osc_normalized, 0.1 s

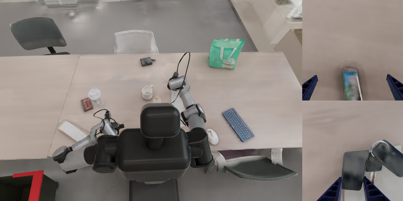R 584 -222 60, 43 -6 -90, -13 -99 0, 31. L 248 276 92, 40 8 -91, 21 -98 0, 102. Camera -167 24 1309, 46 -3 -89, -5 -100 1

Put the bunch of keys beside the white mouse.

[0.000, 0.001, 0.003, 0.000, 0.000, 0.000, 1.00, 0.000, 0.000, 0.000, 0.000, 0.000, 0.000, -1.00]
